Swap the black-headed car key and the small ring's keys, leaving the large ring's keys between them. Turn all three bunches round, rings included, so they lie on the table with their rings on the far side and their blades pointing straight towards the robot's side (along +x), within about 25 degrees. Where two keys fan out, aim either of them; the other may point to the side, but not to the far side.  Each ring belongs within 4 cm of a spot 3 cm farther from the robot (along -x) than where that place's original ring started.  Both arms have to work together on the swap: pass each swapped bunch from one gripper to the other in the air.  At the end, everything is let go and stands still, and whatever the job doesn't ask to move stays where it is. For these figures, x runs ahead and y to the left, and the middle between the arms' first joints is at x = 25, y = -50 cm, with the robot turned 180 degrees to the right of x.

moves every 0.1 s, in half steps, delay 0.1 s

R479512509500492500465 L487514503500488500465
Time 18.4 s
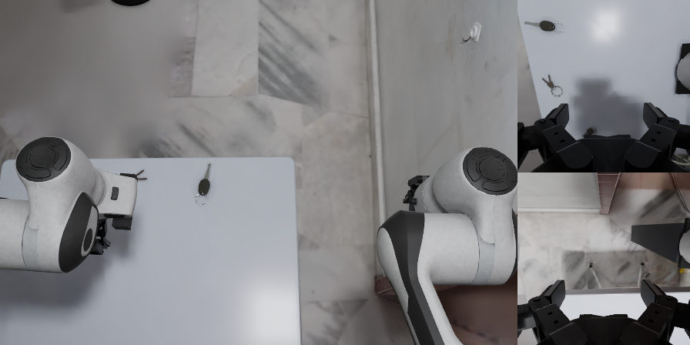C572 R571730299499600500497500400085e571647180 L425733302497600497495497400085e420646187

R458526518500484500465 L475526504500474500465
R422548533500474500468 L456550509503458500468
R404560542500466500478 L449562512503446500477
R395564547500464500487 L443570512503442500486
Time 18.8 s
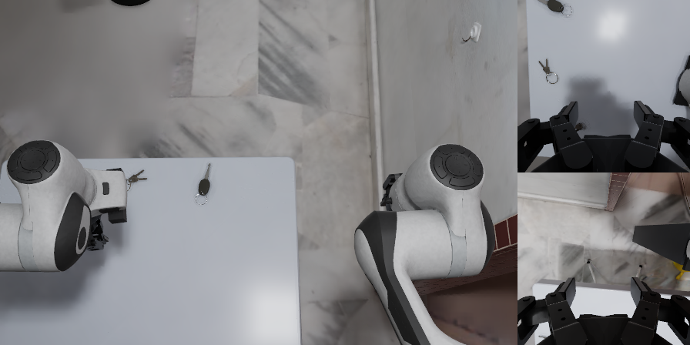C572 R560736303499600501513501401058e572644187 L419739303497600497520498402059e422645189

R399562546500464500500 L444566513503442500495
R402558546500464500500 L445564515504442502500
R400560545500466500500 L446564512503442500500
R398560544500464500500 L444566513501442502500
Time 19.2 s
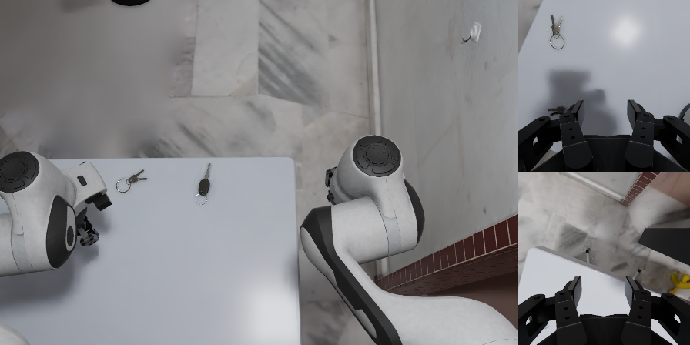C572 R538749312500600501540501408050e570640207 L406753305498600498560500420050e426642199

R399560546500464500500 L444564513501444502500
R402560546500464500500 L444564513501444502500
R402560546500464500500 L444564513503442500500
R402560546499464498500 L443566512503442500500
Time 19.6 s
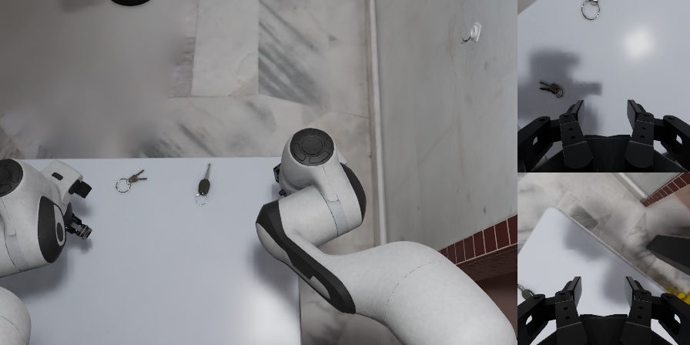C572 R517762321499600501564501423050e563640229 L395767307499600498589500454050e424639214

R399560546499464498500 L444566513502442499500
R399560549500466500500 L445564515500444500500
R400560548500464500500 L444562516500444500500
R402560546499464498500 L443564514501444502500
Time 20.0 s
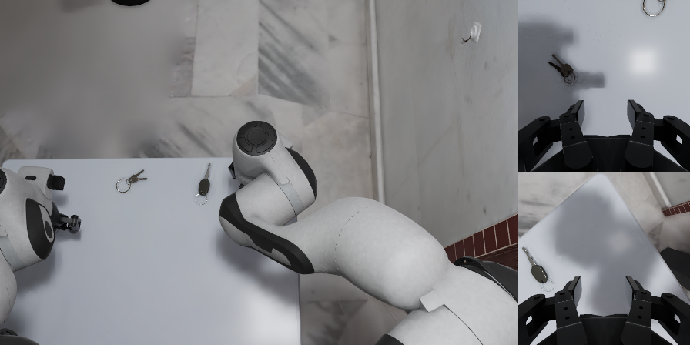C572 R495775330500600500583500444050e554648250 L383781309500600499600500497050e417640232

R399560546499464498500 L441566513503442500500
R400560548499464498500 L453552511502454499500
R400560548500464500500 L467538510500468500500
R420548537500474500500 L488512507500484500500
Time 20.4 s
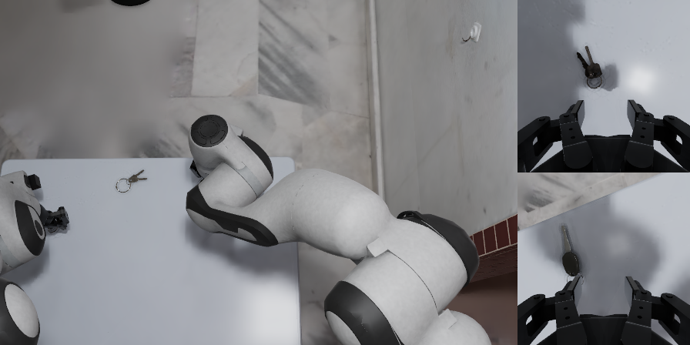C572 R474788338500600500595500469050e544661266 L372793312500600500594500535050e408643246

R441534528499482498500 L497504502
R475512514499490498500
R495502507
R506500501
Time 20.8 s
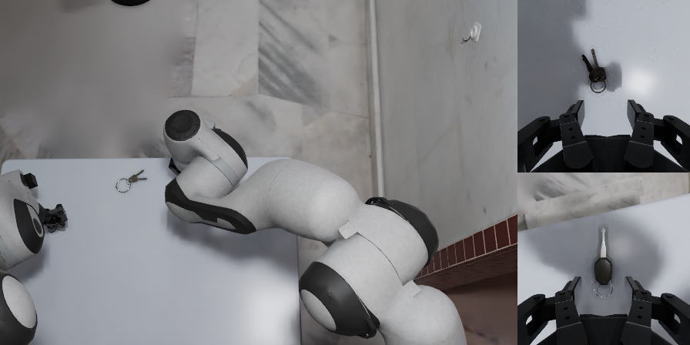C572 R464794343500600499598500480050e538672273 L371794312500600500592500539050e407644248

hold
hold
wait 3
R500522500 L490522500
R498540501 L480540500
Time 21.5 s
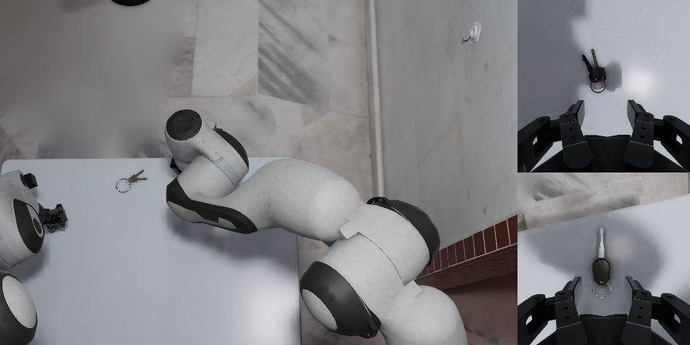C572 R464794343500600499598500480050e538672273 L371794312500600500592500539050e406645248

R497542502 L478540502500498500500
R498532507 L490530503
R498520504 L500520503
R497524502 L501526502
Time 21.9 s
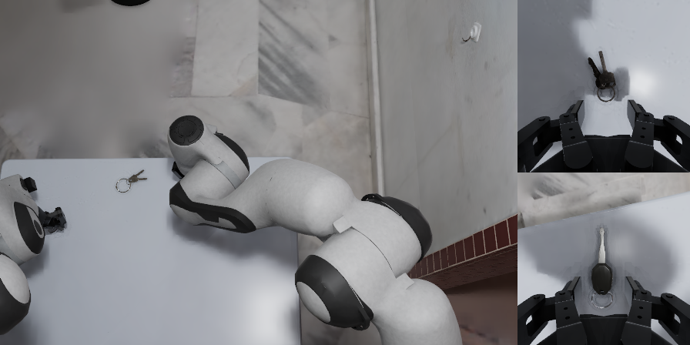C572 R464801343500600499598500480050e537675275 L368801312500600500592500539050e403648254

R497524502 L500524503
R498516504 L498514504
R500510503 L500510503
R500512503 L501514502
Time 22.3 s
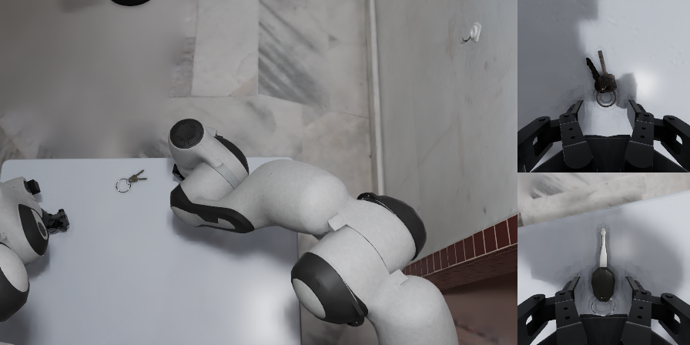C572 R464806343500600499598500480050e536678277 L368805312500600500592500539050e400650258

R500512503 L500512503
R500512503 L501512504
R501512502 L501512504
R498510501 L501510502
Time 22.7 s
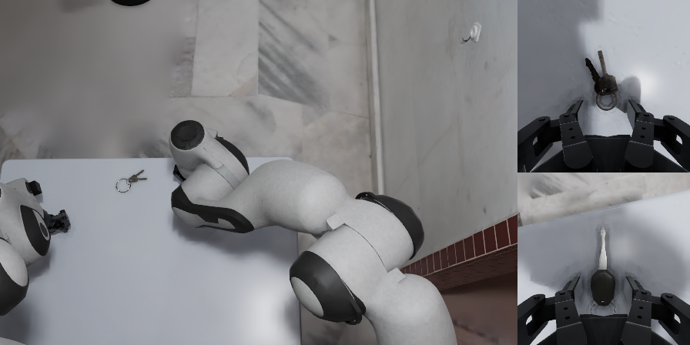C572 R464808343500600499598500480050e535679277 L368807312500600500592500539050e400651259

R498506501 L500504503
R498506501 L500504503
R498506501 L500504503
R498506501 L500504503
R498506501 L500504503
R498506501 L500504503
R498506501 L500504503
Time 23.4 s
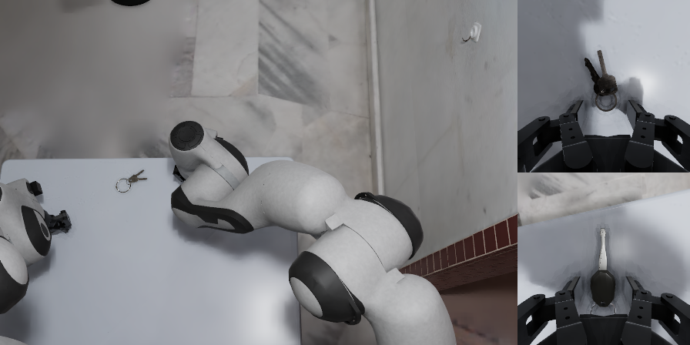C572 R464808343500600499598500480050e535679277 L368808312500600500592500539050e399651260

R498506501 L500504503
R498506501 L500504503
R498506501 L500504503
R498506501 L500504503
R498506501 L500504503
R498506501 L500504503
R500498500 L500500503
R500492500 L501496502
R500492500 L501492502
R502494499 L501488502
R500498497502500499460 L502492499500500500460
R500498497502500499460 L502496499500500500460
R502496499502500499460 L502500499500500500460
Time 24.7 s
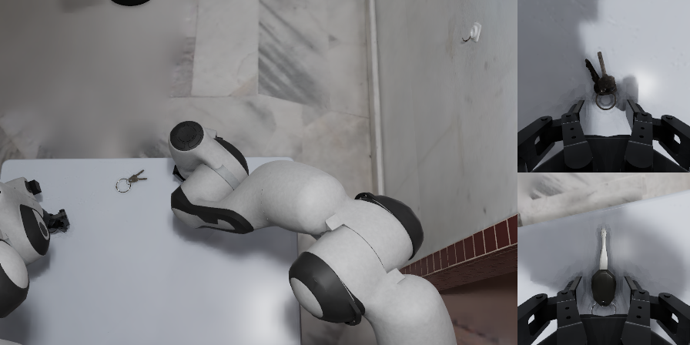C572 R463808343500600500598500480042e535679277 L368806312500600500592500539042e400651259

R503496500500500500463 L501500502500500500462
R503498500500500500465 L501500502500500500471
R500498500500500500465 L500500500500500500478
R499498498500500500465 L500500500500500500478
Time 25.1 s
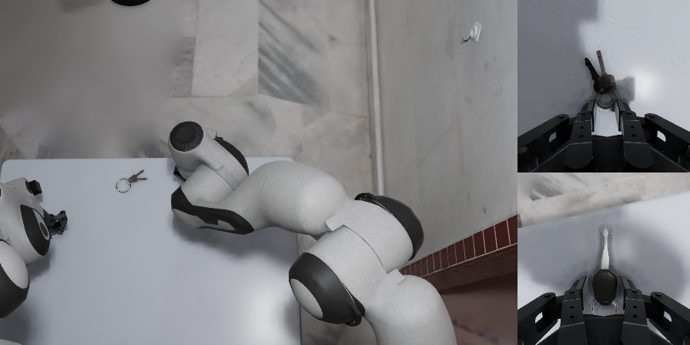C572 R464807343500600500598500480035e535679277 L368806312500600500592500539022e400651259

L500500500500500500478
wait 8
R504496499 L500486500
R508492501 L500472500
R521492501500480500490 L500448500
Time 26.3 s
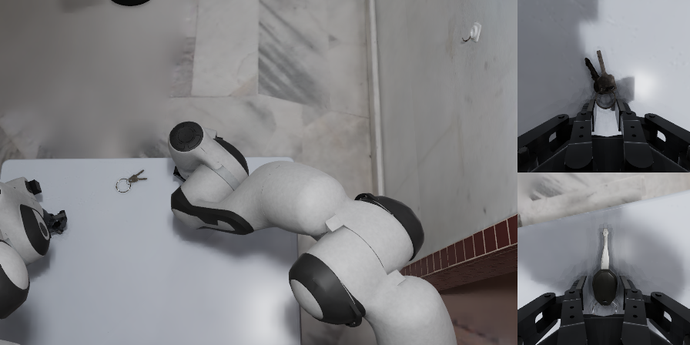C572 R464807343500600500598500480035e535678276 L368805312500600500592500539022e401650257

R531494504500460500490 L500436497
R538500503498450501490 L503436498500502500490
R536500504498444501490 L509444498500506500490
R534500504498442501490 L522468503499526498490
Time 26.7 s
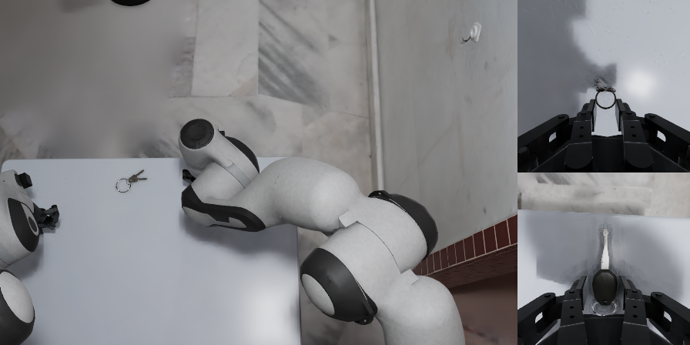C572 R471806344501600500599499511035e540676277 L368793313500600500592500538022e406644248

R534500504501440502490 L532486505499544498490
R532502503501450502490 L537496509500548497490
R531504501500458500490 L535494508503548498490
R518504501500476500490 L535490508503548498490
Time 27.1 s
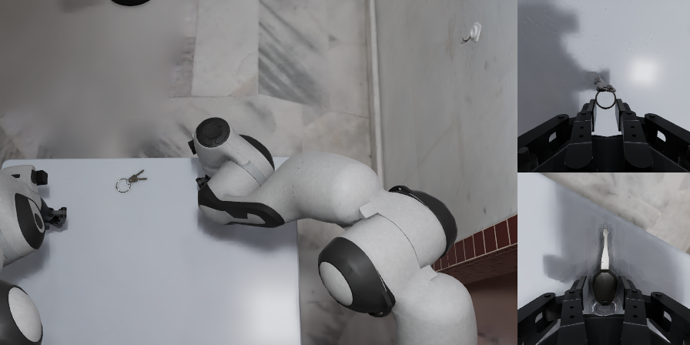C572 R478806345501600500587499549035e546674279 L375789314501600500600499507022e410643244

R508504501 L537492509502548496490
R503504500 L539494510500546497490
L536492510502546499490
R500500503501500502515 L536492510503548498490
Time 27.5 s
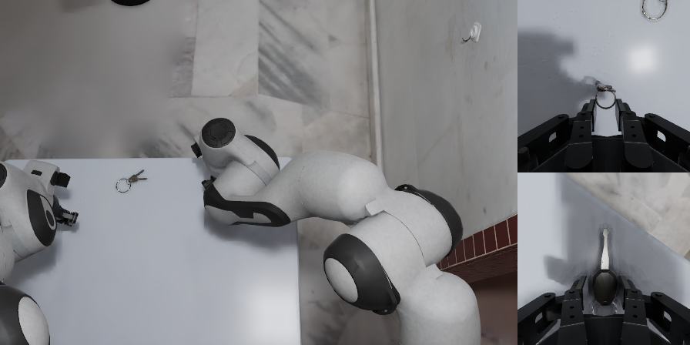C572 R480807345501600500584499555035e548674280 L381788316503600500597497475022e412642243

R500500503501500502515 L538492506503548498490
R498500501500500500515 L536494507502548496490
R499500498500500500509 L537492509503548498490
R497480500 L536492510503546498490
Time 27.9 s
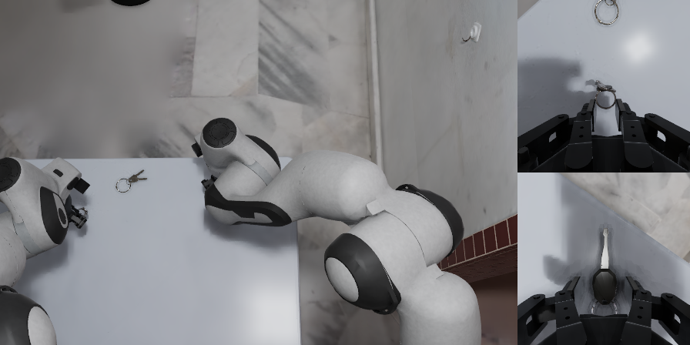C572 R480807345500600500583500555050e548674279 L389787318504600501578497438022e414641242

R500462500 L537492509503546498490
R495448497495516507510 L537494509503548498490
R487450490490532513510 L537492509503548498490
R479468486482548519507 L537492509503548498490
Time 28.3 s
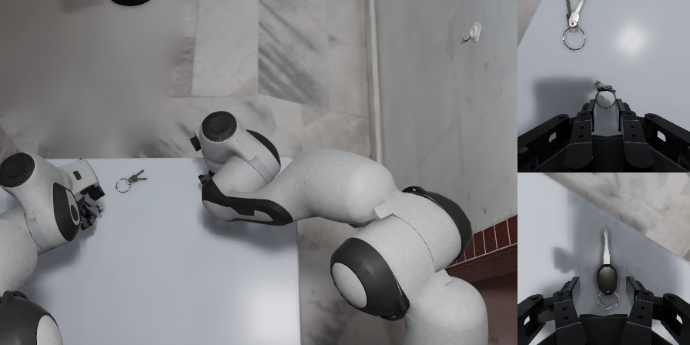C572 R479800345499600500586501551053e549671278 L396786320505600501555498416022e416641241

R474480483478558520500 L537492509503548498490
R468486482473558521500 L536492510503546498490
R466486483473558521500 L536494510503546498490
R466484486471558518500 L536492510506548498490
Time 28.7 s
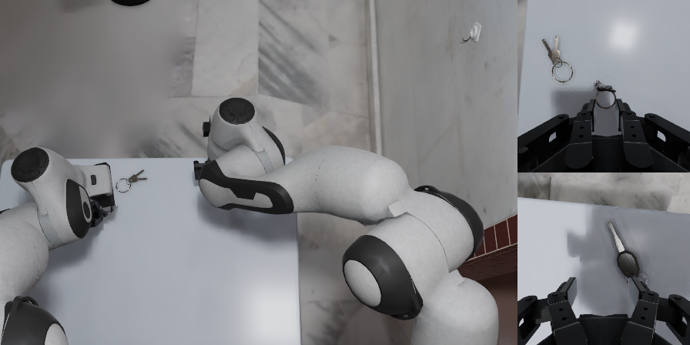C572 R474795342482598488598519510060e553669278 L404785322507600502521500402022e418641241

R469484486468556515500 L539492510506548498490
R466482483463556514500 L537492509506548498490
R466482486460554514500 L537494509504546499490
R469482486459552512500 L536494510503546498490
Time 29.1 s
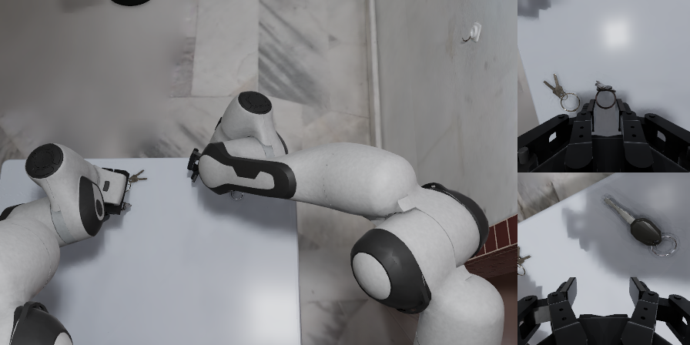C572 R466791338462589476586525456060e557671280 L412783325508600503480504402022e420641240

R467482487457552510500 L536492510503548498490
R465482484455548507500 L536492510506548498490
R466482486452546507500 L536494510506548498490
R467482487448544505500 L539494510506546498490
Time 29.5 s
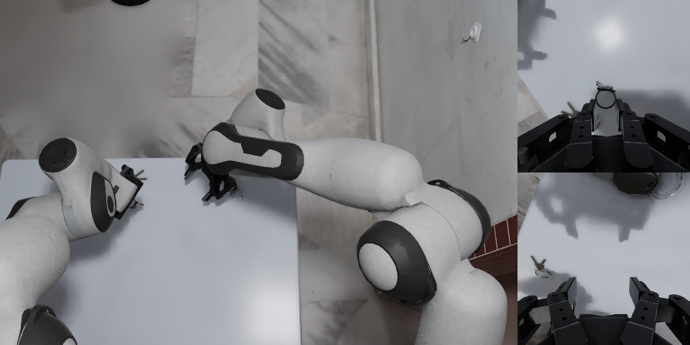C572 R460787335446577466561509421060e559674282 L420782327510599503446507416022e421641240

R470482488447544503500 L537492512506546498490
R470482488446540502500 L537494512506548498490
R466480489446538502500 L537496509506548498490
R467482487442534500500 L537494509506548498490
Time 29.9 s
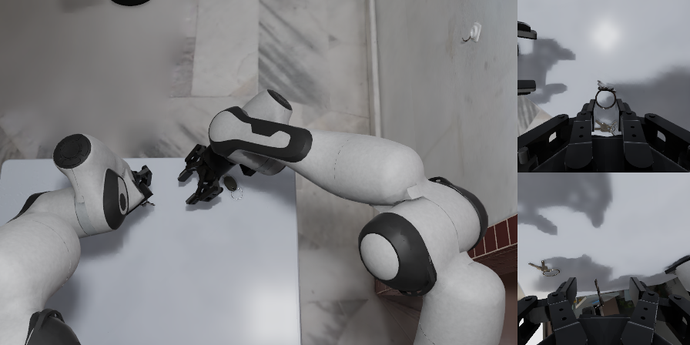C572 R453783332432560458533473409060e560678285 L428780329511599503419511442022e422641240

R469484489442532500500 L536494510506548498490
R475486491453522501500 L527494509504536499490
R481488495464516500500 L522498508504524499490
R489492499482508499500 L511500504502514499490
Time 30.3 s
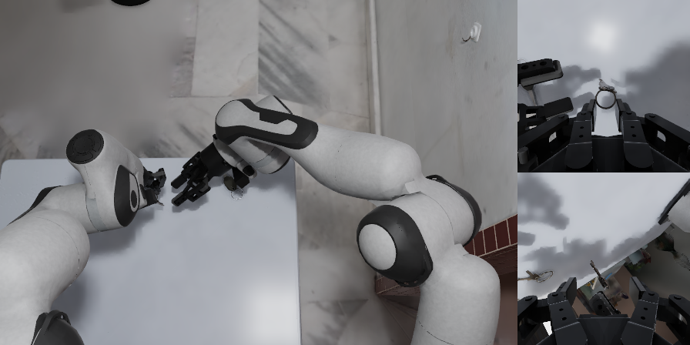C572 R448781330424545453516442420060e561682288 L434779331513599504406513467022e423641241

R496496501 L504500502
hold
hold
hold
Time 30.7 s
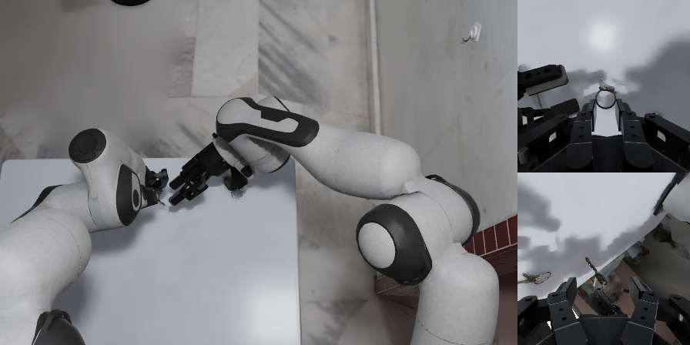C572 R447780330422541452513436424060e561683289 L435779332513599504405514473022e423641241

hold
hold
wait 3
R489512489
R481522479
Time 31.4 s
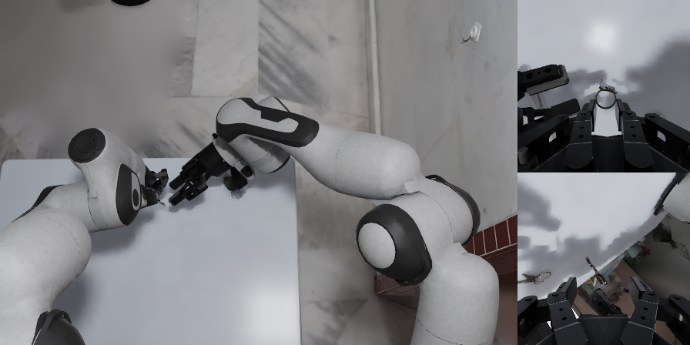C572 R447780330422541452513436424060e561684289 L435779332513599504405514473022e423641241

R481522482
R484514490
R488506497
R484508492
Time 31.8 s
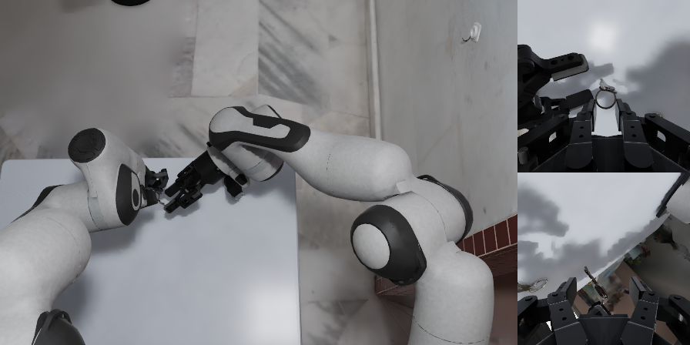C572 R443783326422541452513436424060e559685289 L435779332513599504405514473022e423641241

R486508495
R490506497
R492504499
R488506494
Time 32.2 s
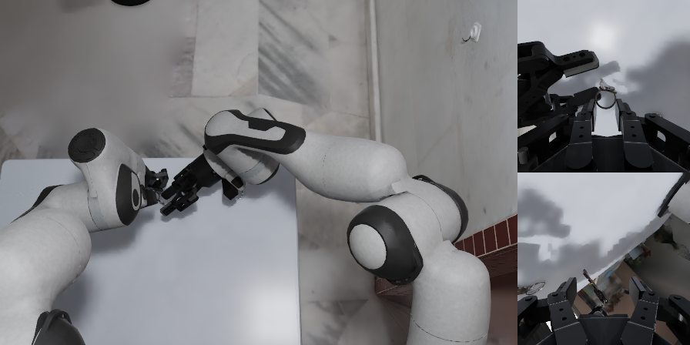C572 R441785325422541452513436424060e558685289 L435779332513599504405514473022e423641241

R485508494
R486506495
R493502501
hold
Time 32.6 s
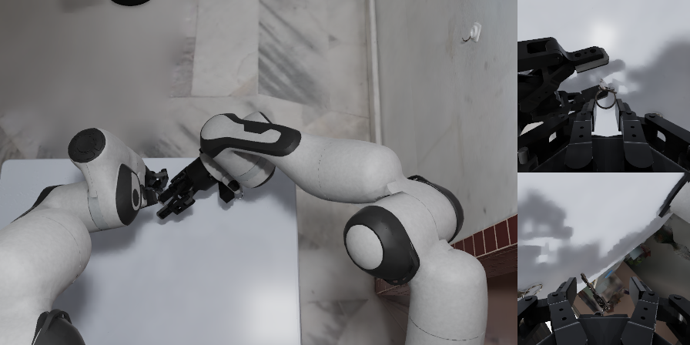C572 R439786323423541452513436424060e556686289 L435779332513599504405514473022e423641241

R500498503501502502460
R498500501501502502460
R500500500500500500460
R500500500500500500460
